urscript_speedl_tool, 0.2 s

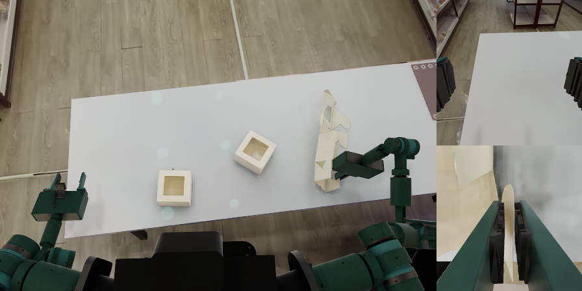R 468 1324 428, -26 97 -3, 96 25 -14, 8. L -517 1200 383, -1 37 93, 100 -2 2, 80. Camera 1385, 0 92 39, 100 0 0

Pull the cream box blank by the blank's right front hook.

speedl(in_tool([0.033, 0.043, -0.011, -0.03, -0.04, -0.18]), a=5) # right
rq_move(239) # right
speedl(in_tool([0.000, 0.000, 0.000, 0.00, 0.00, 0.00]), a=5) # left
rq_move(0) # left
